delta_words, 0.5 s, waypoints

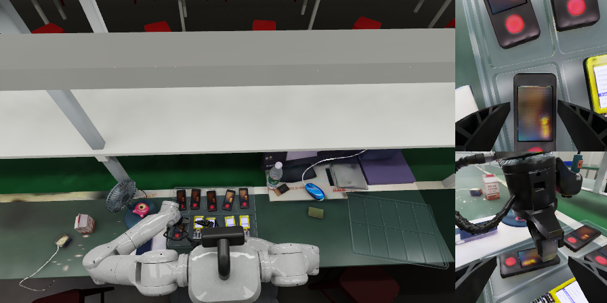R -168 1288 372, -84 34 42, 45 0 89, 79. L -251 1353 435, 3 99 16, 98 0 -18, 64. Camera 1391, 1 83 56, 100 -1 0

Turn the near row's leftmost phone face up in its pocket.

R right 0 tipaway 0 open 1 L down 20 near 2 tipaway 0 close 2
